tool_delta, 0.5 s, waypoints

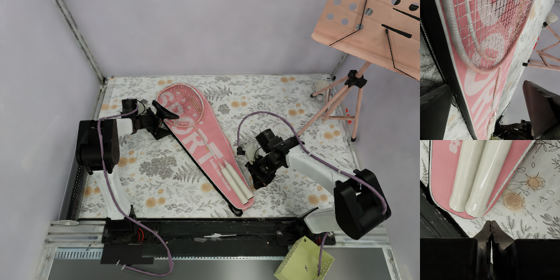R 145 897 333, -46 89 -4, 58 33 75, 0. L -187 909 619, 68 54 50, 42 -84 34, 86. Camera 955, -2 86 51, 100 3 0

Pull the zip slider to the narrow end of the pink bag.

R488474511516506507500 L500500500500500500501
